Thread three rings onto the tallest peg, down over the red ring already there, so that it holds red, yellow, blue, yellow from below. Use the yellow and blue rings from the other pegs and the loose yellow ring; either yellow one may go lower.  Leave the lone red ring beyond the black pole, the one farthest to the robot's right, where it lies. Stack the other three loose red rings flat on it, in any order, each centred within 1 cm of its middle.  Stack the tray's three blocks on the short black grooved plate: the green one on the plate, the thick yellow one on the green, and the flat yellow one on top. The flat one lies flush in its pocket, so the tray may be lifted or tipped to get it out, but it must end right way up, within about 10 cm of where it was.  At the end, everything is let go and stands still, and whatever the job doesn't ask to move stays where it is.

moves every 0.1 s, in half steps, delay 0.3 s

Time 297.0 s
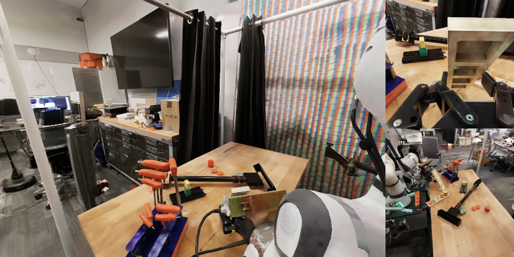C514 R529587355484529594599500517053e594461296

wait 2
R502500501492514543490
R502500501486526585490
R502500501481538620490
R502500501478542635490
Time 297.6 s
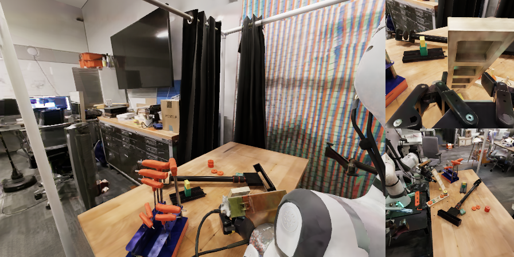C514 R529588355484529594599503515053e594461296

R503500502478544642490
R503500502477544647490
R505500503479544648490
R503500502477544649490
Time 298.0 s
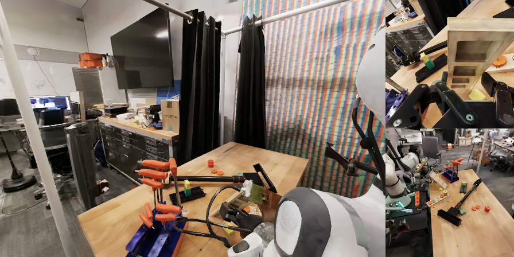C514 R529588354486530594573568490053e595461296

R502500501479544651490
R499500502479542651490
R499500502481542652490
R499498502481542652490
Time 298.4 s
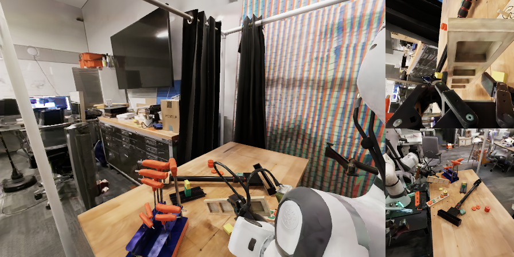C514 R529588354487531594515595471053e595461295

R499498502481544655490
R498498503481544655490
R475514495476538620490
R451534483468530585490
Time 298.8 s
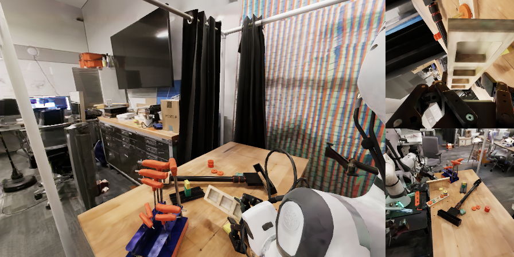C514 R529588354487532594435569467053e595461295

R429550476460524555490
R417562472454522539490
R417568477452524530490
R421572477453524526490
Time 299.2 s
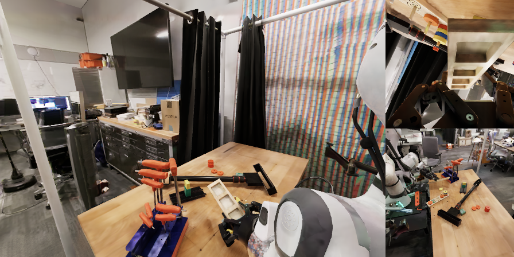C514 R525590352485538591409532472053e594461297

R445560484465520515490
R456562487468520512490
R464562485470520511490
R467562485470520511490
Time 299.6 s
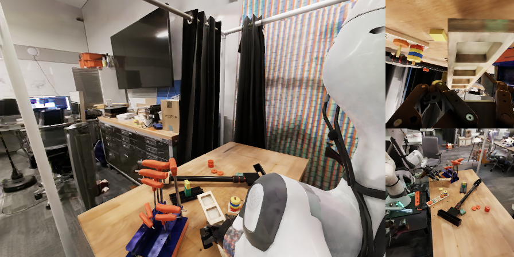C514 R513596348486555582404512475053e588462302

R477552491477516509490
R485550494481514506490
R492548497485514504490
R495548497485512504490
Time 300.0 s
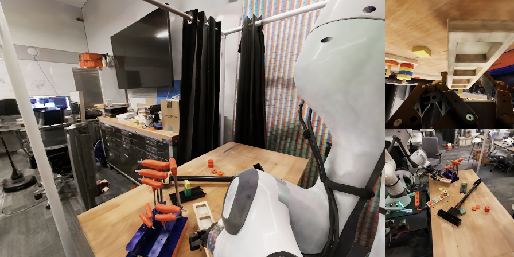C514 R508602346488564576402504481053e583463307

R497546498488510504490
R498540499491508503490
R497538501493506503490
R497536501494504501490
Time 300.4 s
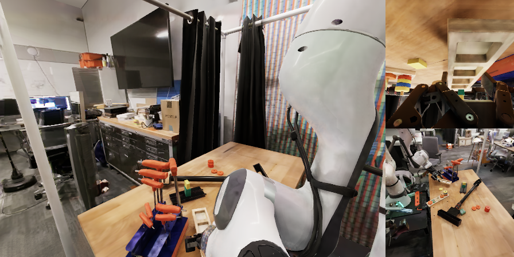C514 R507606345490569572401501485053e580464310

R498538503
R498532503
R498528503
R498522503
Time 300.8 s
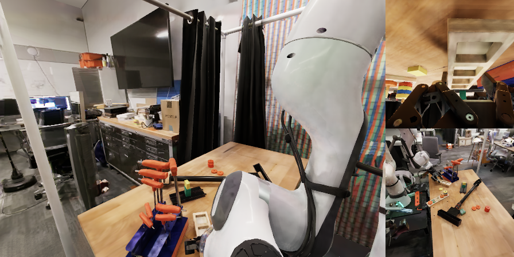C514 R507609345491571570401501487053e577465312

R497518505
R498518506
R498518506
R501516506
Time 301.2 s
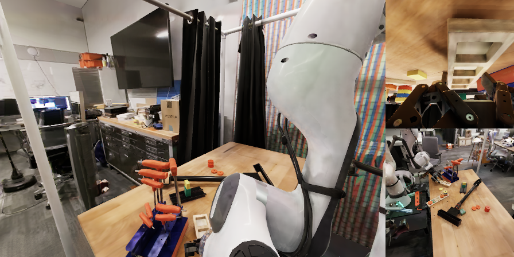C514 R507610345491571570401501487053e576465313

R501512503
R499506502
hold
hold
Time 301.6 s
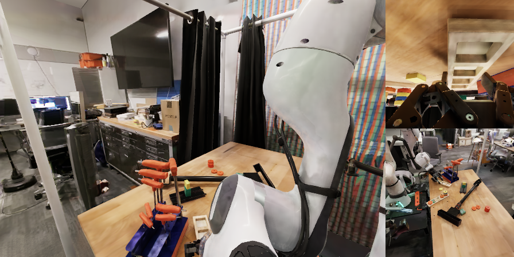C514 R507612345491572569401500487053e574466315

R501496498
R501496498
R501496498
R503496499
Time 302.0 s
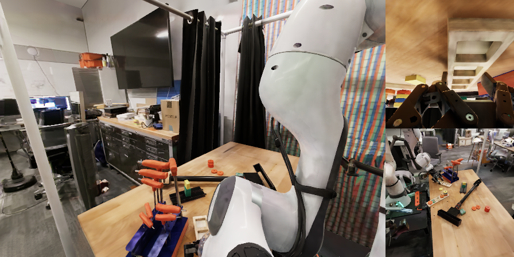C514 R506612345491571570401500487053e574466316

R503496499
R502496501
R503496502
R503496502
R503498502
R502498501
R502498501
R502498501
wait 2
R503498499502500501514
R503498499500500500513
R503498499500500500513
R501500498500500500507
hold
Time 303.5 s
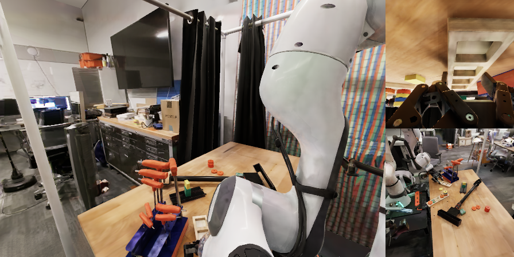C514 R506612346491571570401500488059e574466316

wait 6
R501476498
R501450498
R509440504486494493500
R516438511473486486500
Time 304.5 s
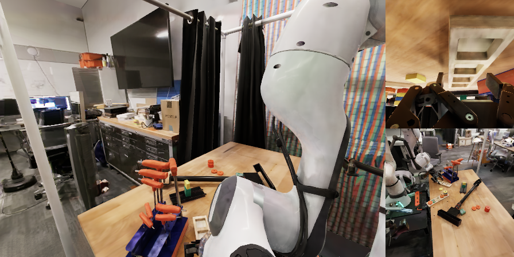C514 R507611346491571570401500488066e576466314

R534446525461480483500
R546456539456478482500
R556470546455476484500
R562478545454476486500
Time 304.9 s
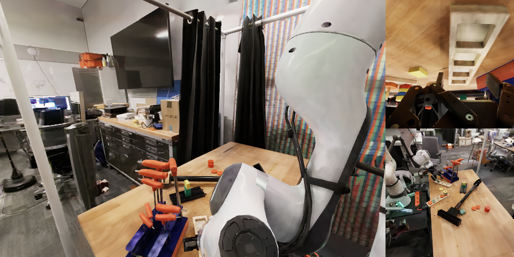C514 R509605346494581558401504484066e585462308

R561488542453474487500
R559492538455474488500
R542494527467476495500
R535500519469476496500
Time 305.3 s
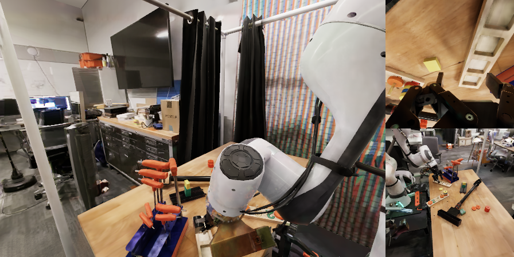C514 R516603351497592539403508476066e595460304

R530504513472478495500
R527506514472480495500
R521504512478484497500
R518508510481486496500
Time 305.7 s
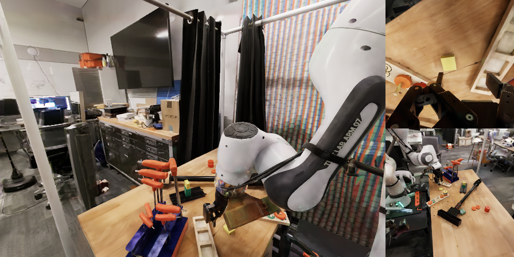C514 R523603356498598520406505465066e600460306

R515512506482486495500
R514516505480486494500
R513520506480486494500
R509520511480486494500
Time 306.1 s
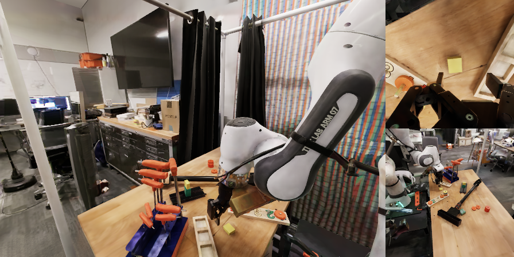C514 R525603357497599512408502460066e601460308

R505518513485488494500
R500512514489492495500
R497508512493494495500
R496506509495494497500
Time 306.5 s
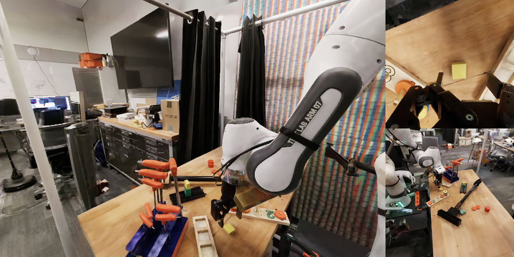C514 R528605357498600503410500456066e601460310

R494504508495496497500
R496504509495496497500
R496504509
R497504508
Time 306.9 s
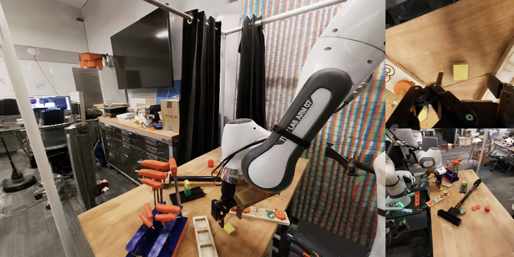C514 R528606357499600501411499454066e600460311

R498504503
hold
hold
hold
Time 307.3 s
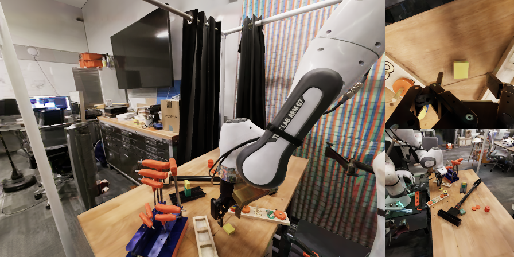C514 R527607358500600499412500453066e598460312

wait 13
R504500498
R504500498
R504500498
hold
hold
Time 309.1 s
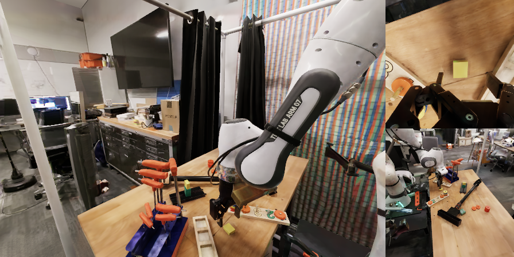C514 R527607358500600499412500453066e598460312

hold
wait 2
R501508503500498500476
R502516504500496500476
R503524507500494500478
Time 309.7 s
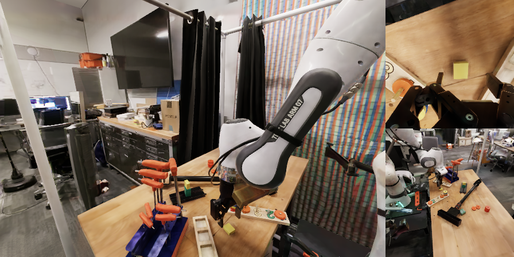C514 R528607358500600499412500453066e598460312

R502528508502492501488
R498532511502492501500
R496534509
R493534510
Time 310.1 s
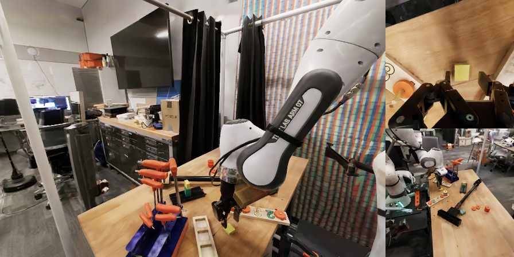C514 R529608358501600499412500452041e598460312

R492534509
R492534509
R492528509
R492522509
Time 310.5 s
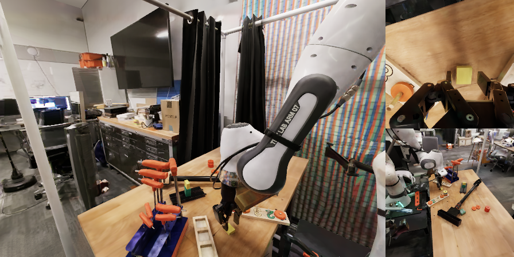C514 R529610358501600499413500451041e595461314

R492516509
R490512508
R491510506
R494508505
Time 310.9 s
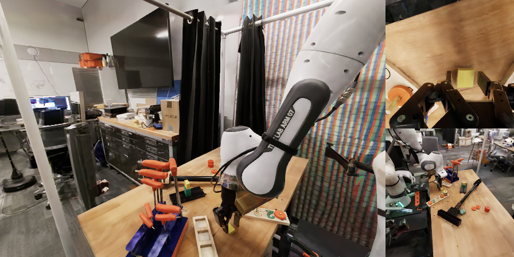C514 R529613358500600499413500450041e592461315

R495504504
R495500504
R496498502
hold
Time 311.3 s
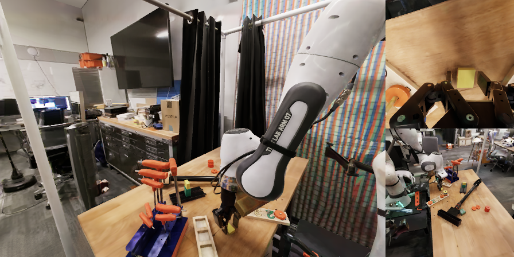C514 R529614359500600500414500450041e591462316

hold
hold
hold
R501500498500502500460
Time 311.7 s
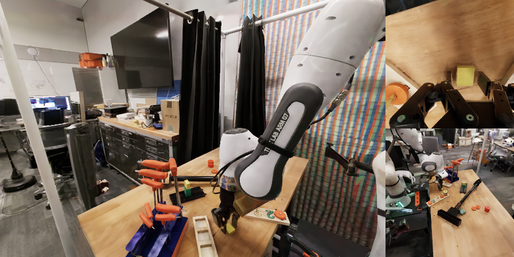C514 R528614359500600500414500449041e590462316

R501500498500502500460
R501500498500502500462
R501500498500502500472
R501500498500500500473
R501500498500500500473
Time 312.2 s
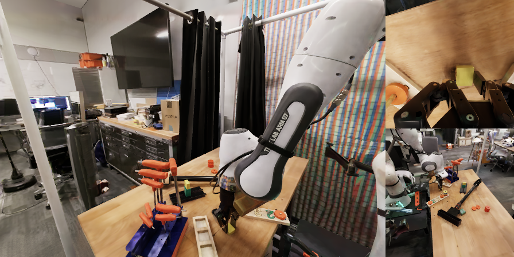C514 R528614359500600500414500450027e591462316

R501500498500500500474
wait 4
R497466505500502500490
R489434512
R462410544500506500490
R441396576500510500490
R433412590501510498490
R437434592501510498490
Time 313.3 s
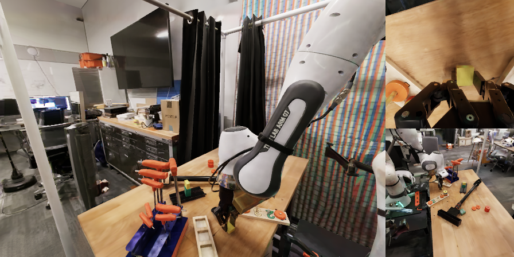C514 R525607361499600499413499450027e593461315

R441456586501510496490
R456478564499508494490
R453486565499506494490
R448486569498506496490
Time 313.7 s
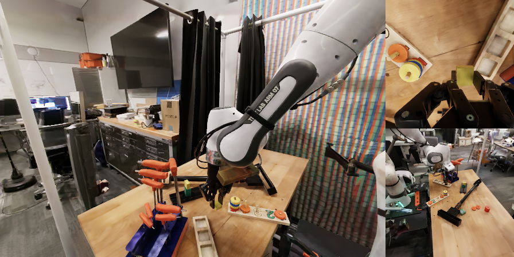C514 R516596372498600501412498453027e594461315

R441482579498508496490
R454486568498506496490
R451486571498504496490
R447488573498504496490
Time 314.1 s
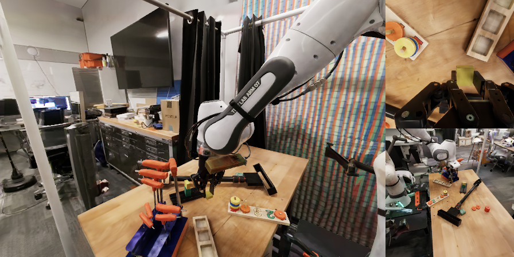C514 R509593380498600501410499456027e589462318

R440484580498504496490
R451488568
R452494569498504496490
R454500568
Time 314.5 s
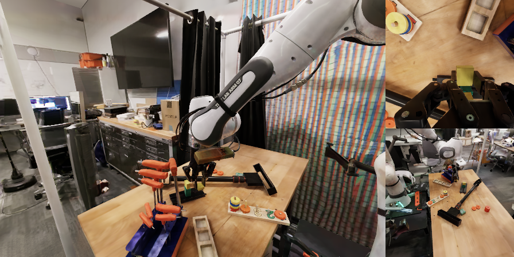C514 R502590389498600501409499459027e583465322

R455502566
R458502561498502496490
R464504553
R476504539
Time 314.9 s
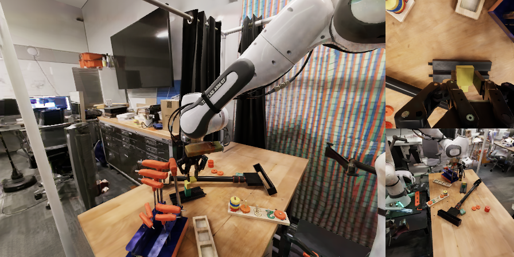C514 R495588397499600501408499461027e577467326

R484512528
R492520519
R497524515
R499520512
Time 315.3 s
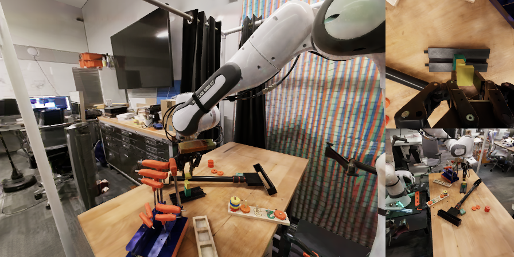C514 R491589403499600501407500462027e572470330

R499520512
R498520513
R497522512
R495520514
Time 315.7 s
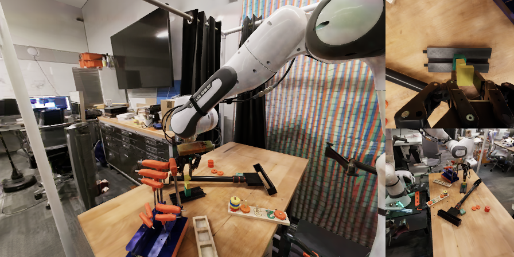C514 R491591403500600500407501463027e570471331

R495514514
R495510514
R495506514
R495504514
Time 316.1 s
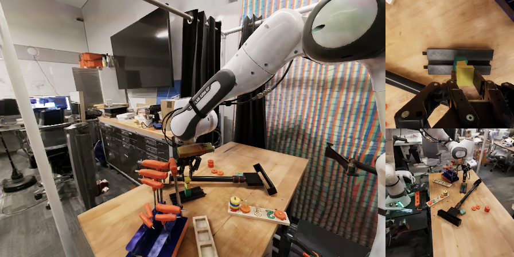C514 R491593403501600500407501463027e570472331

R495504514
R495506511
R495504507
R496504502
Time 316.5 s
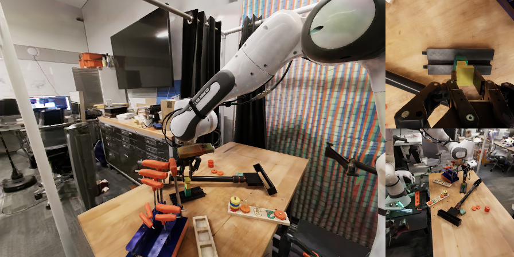C514 R491593404501600500407501462027e569472332

hold
hold
hold
hold
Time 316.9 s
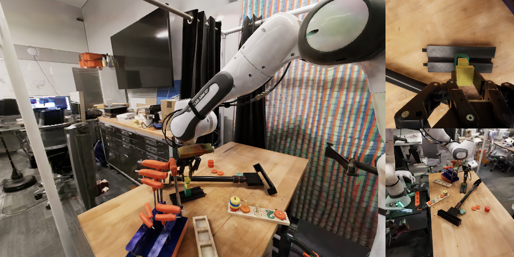C514 R490594405500600500408500461027e569473332

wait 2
R501498498500502500528
R501498498500502500528
R501498498500502500528
R501498498500502500520
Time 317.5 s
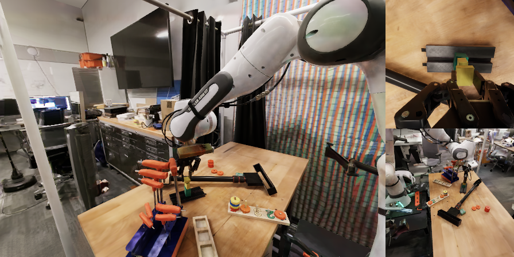C514 R490594405500600500408500462030e569473332

R501498498500502500512
hold
hold
hold
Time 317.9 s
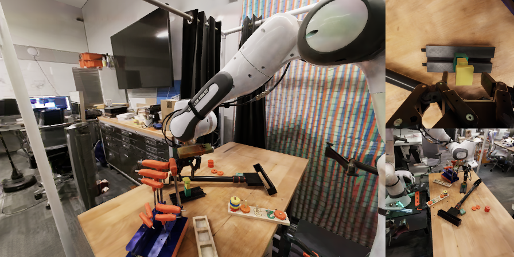C514 R490594405500600500408500462055e569473332

hold
hold
hold
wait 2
R506468499
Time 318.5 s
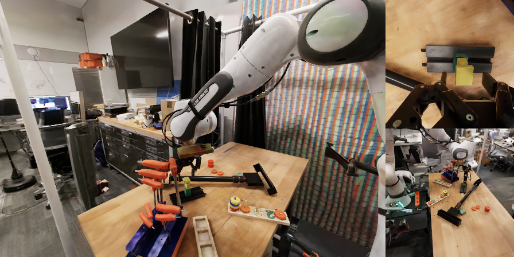C514 R490594405500600500407500462055e569473332

R511438498
R549412495
R588398492
R599420493
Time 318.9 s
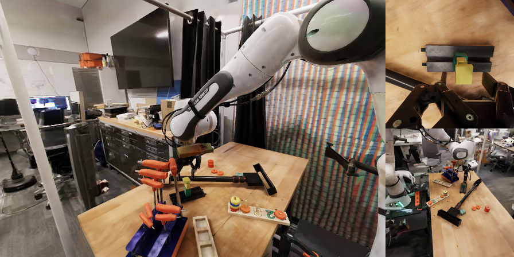C514 R490592405499600500407499463055e571472331

R596450488
R578478486501494496500
R561494486499492494500
R550500488499492494500
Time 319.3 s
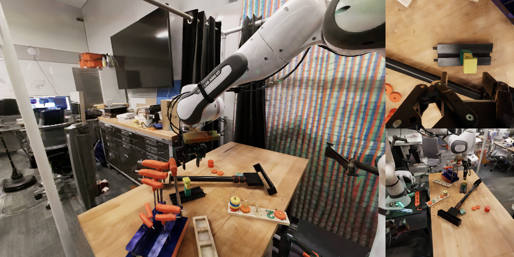C514 R499578405498600500406498465055e579467327

R542500492501492496500
R539498496501492496500
R538496497501492496500
R538496497501492496500
